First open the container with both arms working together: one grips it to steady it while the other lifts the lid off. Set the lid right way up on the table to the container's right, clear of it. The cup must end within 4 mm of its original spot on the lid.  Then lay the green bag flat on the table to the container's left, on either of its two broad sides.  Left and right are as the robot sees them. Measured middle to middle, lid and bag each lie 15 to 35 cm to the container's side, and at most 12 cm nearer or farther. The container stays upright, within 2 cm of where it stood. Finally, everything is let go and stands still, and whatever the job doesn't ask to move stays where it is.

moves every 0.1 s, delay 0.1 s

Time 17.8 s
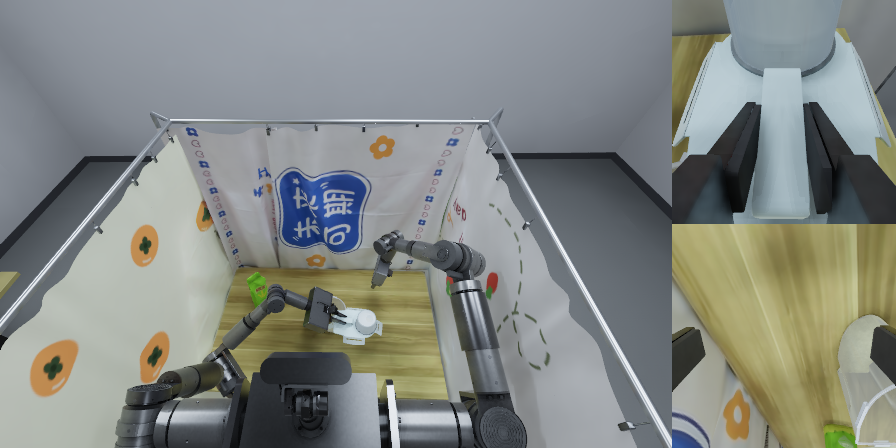C547 R538780434482598505472500404080e586661373 L506780387581558493491500400019e391771344

L511501491500495500490
L512502490500495500490
L512502489500496500490
L508501492e501503496
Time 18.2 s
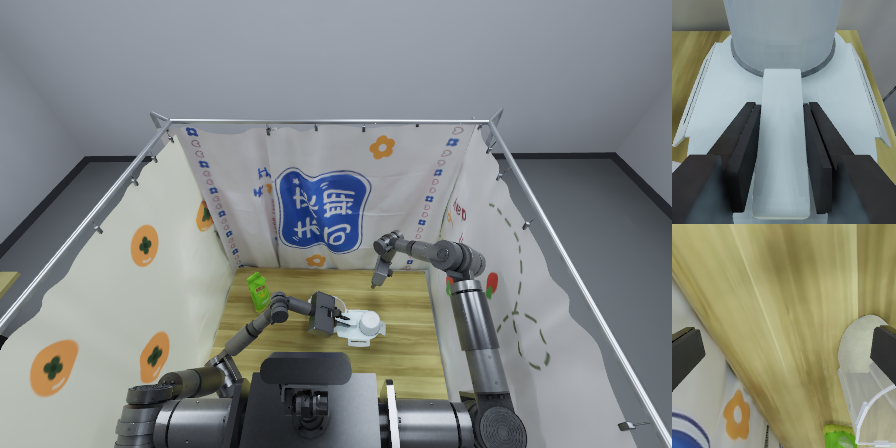C547 R538780434482598505472500404080e586661373 L510781384581558498497501400019e392774341

L508502493500496499490e501504493
L509504494500493500490
L511505490499494500490
L512504491500494499490
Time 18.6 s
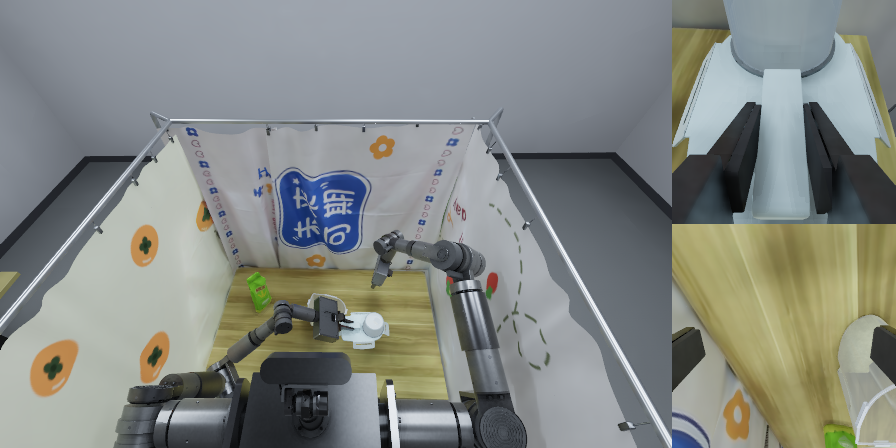C547 R538780434482598505472500404080e586661373 L513782381581558505505500400019e395776337

L511504492500494500490
L510506492499493500490
L511507493500492499490
L511509492500492499490
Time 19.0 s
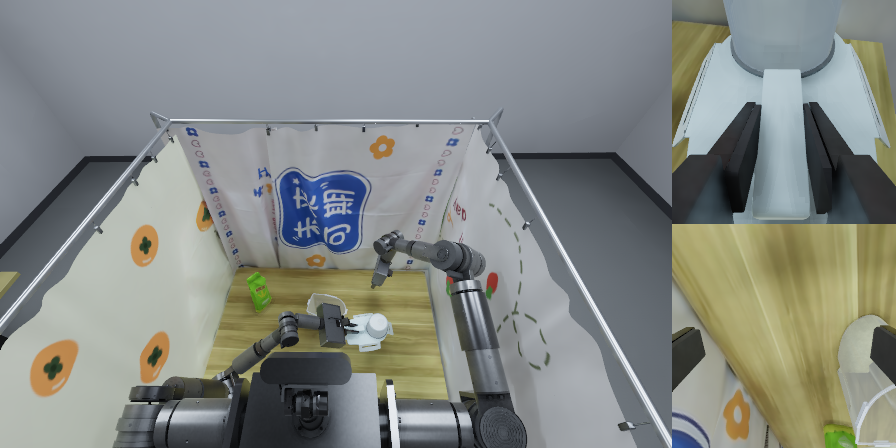C547 R538780434482598505472500404080e586661373 L518784379580558514517501401019e400780329

L511510492499492500490
L507506494499496500490
L506506495500497499490
L506511498500494500490
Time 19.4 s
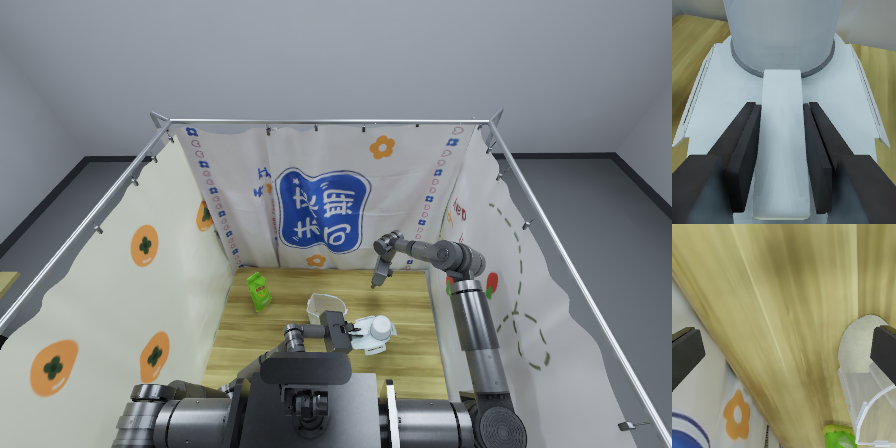C547 R538780434482598505472500404080e586661373 L521787378579557523527501404019e405784319

L506514497499493500490
L507512496499493500490
L506512496499494500490
L506512497500496500490
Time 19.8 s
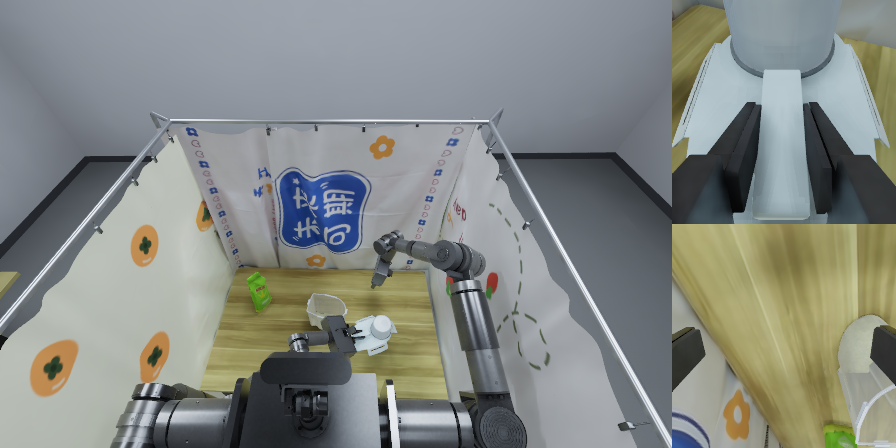C547 R538780434482598505472500404080e586661373 L524792377576557531537501407019e408785311

L504514498500496500490
L503514499499496500490
L503514498499496500490
L504513499500496500490
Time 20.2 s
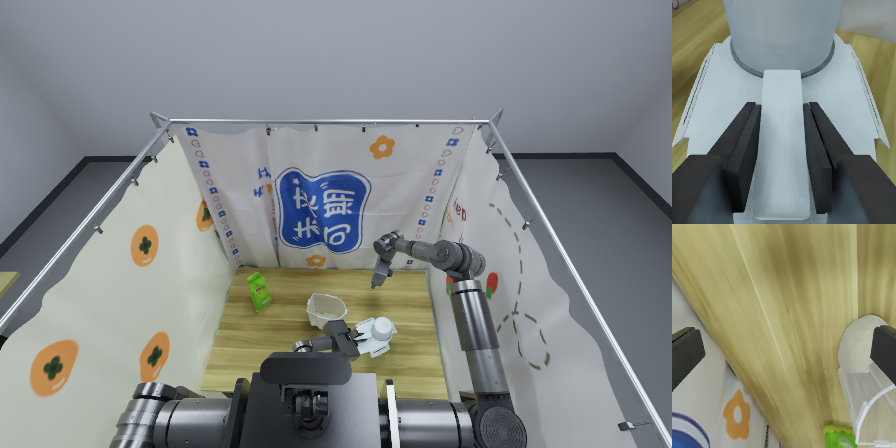C547 R538780434482598505472500404080e586661373 L525798377574557535543501409019e410786305

L502509499
L501509499499498500490
L501513500
L502515500500498500490
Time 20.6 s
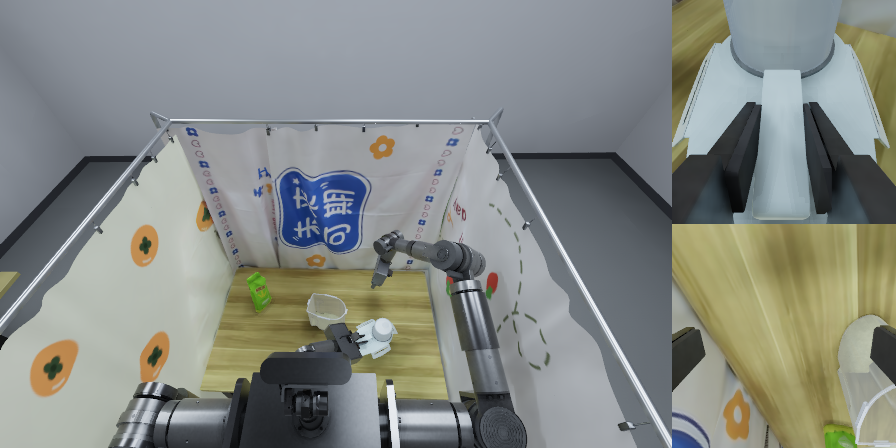C547 R538780434482598505472500404080e586661373 L526801377573557537545500411019e411787302

L501514501500497500490
L502515499
L501509499
L500509500500499500490
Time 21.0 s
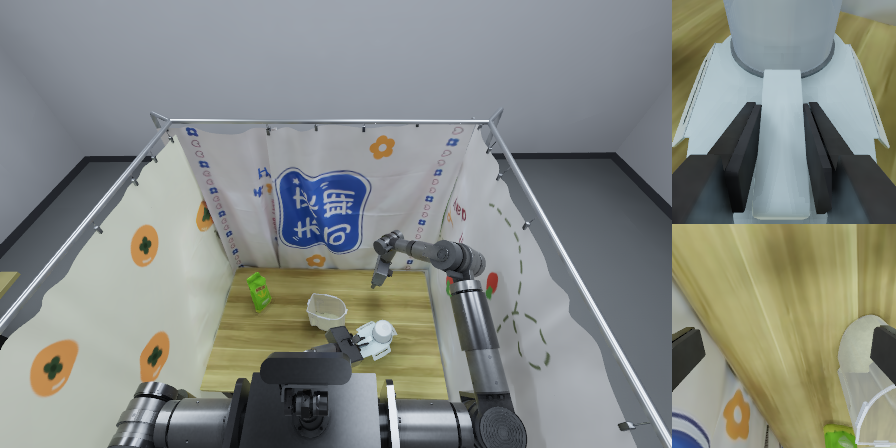C547 R538780434482598505472500404080e586661373 L527808377572557539547500412019e412787298

L500512501
L500515500
L500515500500499500490
L500515500
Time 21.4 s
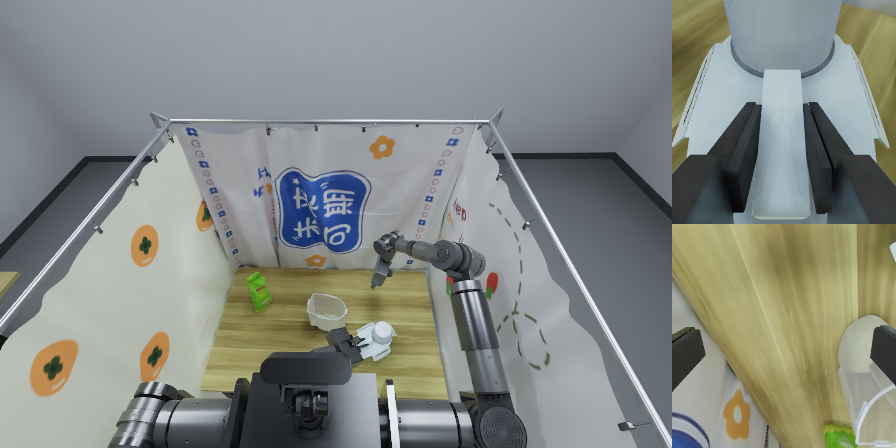C547 R538780434482598505472500404080e586661373 L527813377572556540549500413019e411787297

L501509499
L500509500
L500513500
L500515500
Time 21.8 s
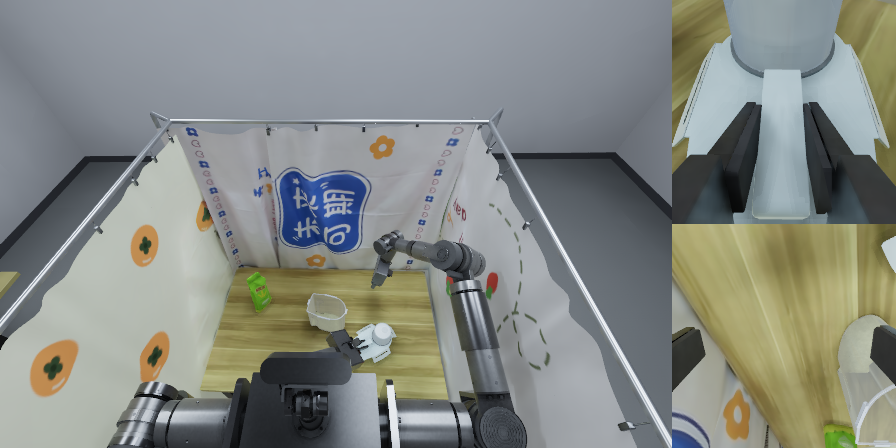C547 R538780434482598505472500404080e586661373 L527816377572556540549500413019e411788296

L500514500
L499514500
L499509500
L500508500
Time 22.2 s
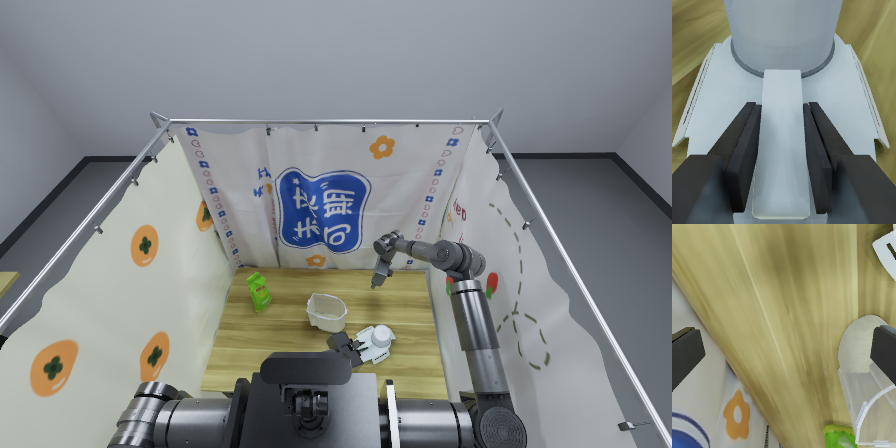C547 R538780434482598505472500404080e586661373 L527822378572557540549500413019e410788296

L500509500
L500506500500500500528
L500503500500500500528
L500501500500500500513
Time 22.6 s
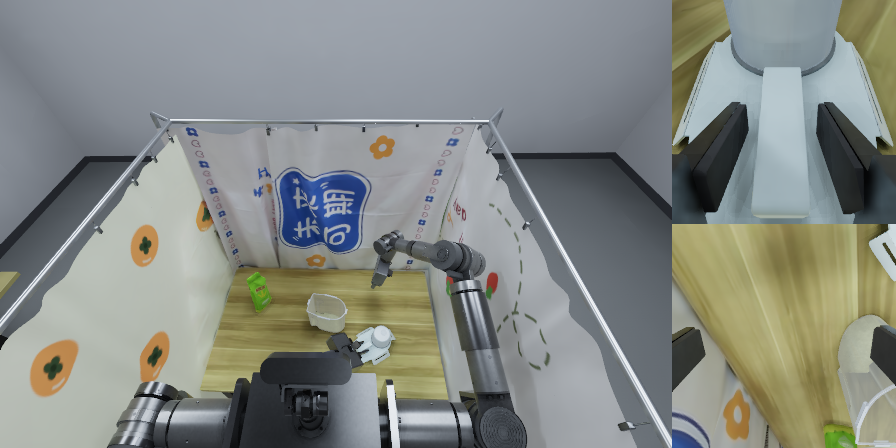C547 R538780434482598505472500404080e586661373 L527825378572556541549500413046e410788295

hold
hold
hold
L494480498500500501518
L488460496500500501518
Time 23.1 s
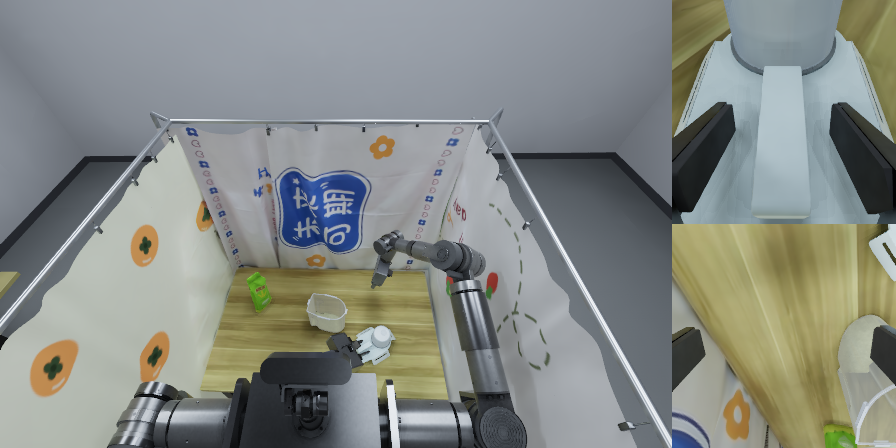C547 R538780434482598505472500404080e586661373 L525824377570558540550500413060e410788296

L486452499498500503508
L483453502496500507500
L484454506495500510505
L484456508493500512500
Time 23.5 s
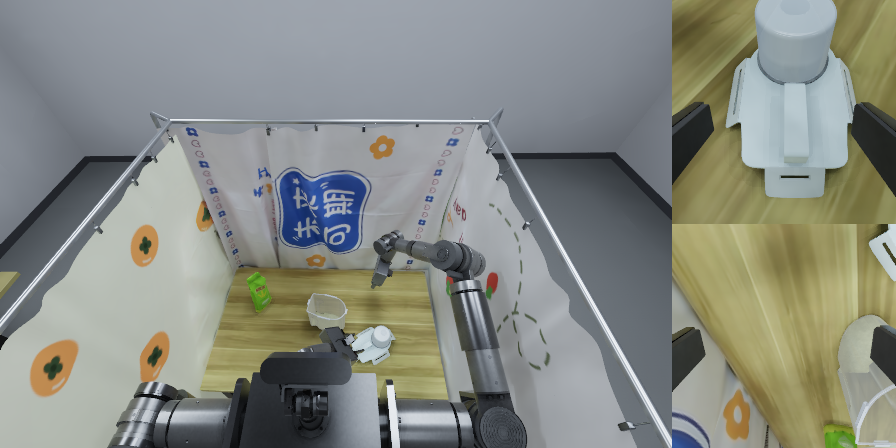C547 R538780434482598505472500404080e586661373 L517806376563569536549500413070e413785303

L485456511493500512500e524480552
L485456513494500512500e521475558
L480455516495500512506
L479454518495500511506
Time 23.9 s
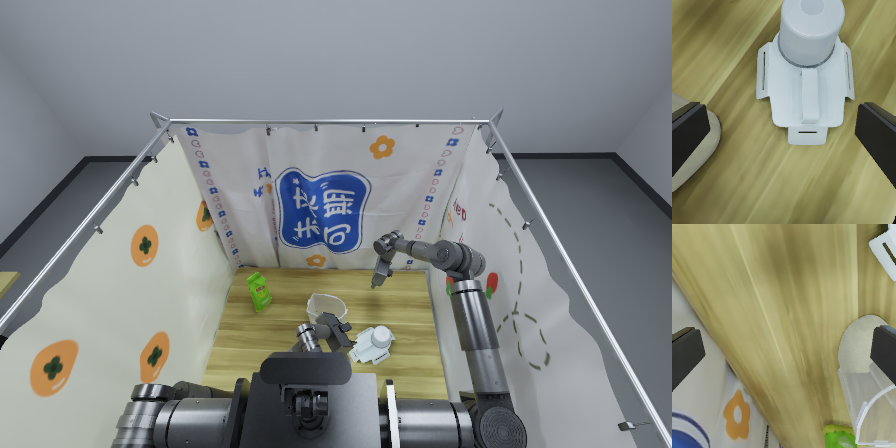C547 R538780434482598505472500404080e586661373 L510792379549583527549499413073e421778321

L478455521497500508505e497465562
L475455524500500505500e493468551
L485474516
L497491507
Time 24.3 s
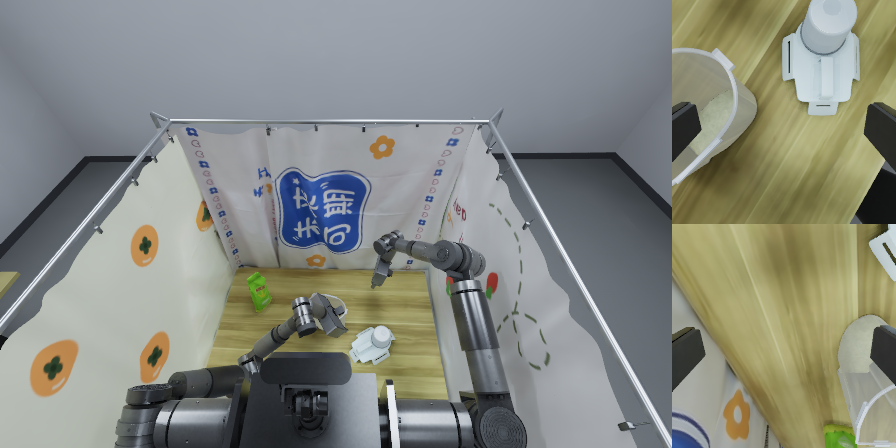C547 R538780434482598505472500404080e586661373 L500774387540588523549500413080e422765342

hold
hold
L493503507500499502500e497499503
L473508526500497507500e491495511
L446511549499494512500e483489520
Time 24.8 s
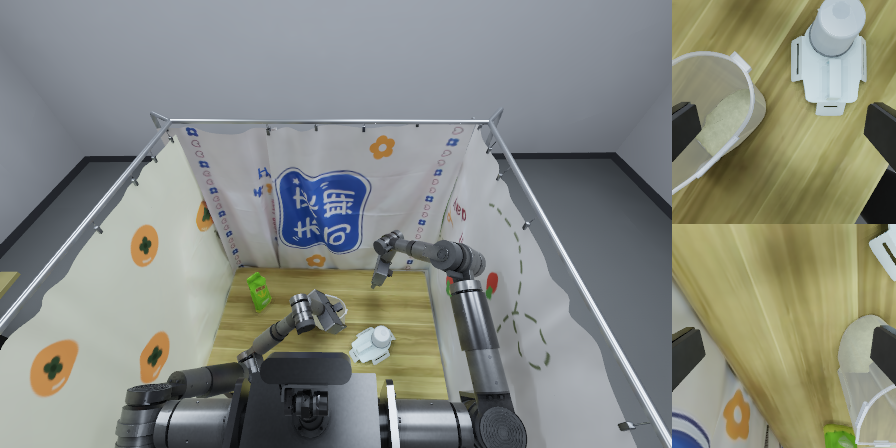C547 R538780434482598505472500404080e586661373 L498775389538590524550502414080e421764345

L420510565498491516500e475483529
L401503571496489518500e470476534
L389493568493488517500e467470536
L386482557491488513500e466466535
